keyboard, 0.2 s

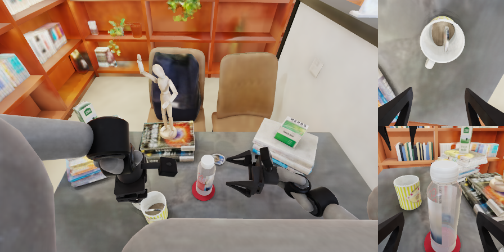R 131 516 302, -99 8 15, 15 -1 99, 82. L -136 480 225, -1 100 0, 17 0 -98, 59. Base. Camera 675, 0 72 69, 100 -1 0

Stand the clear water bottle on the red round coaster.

R> r1
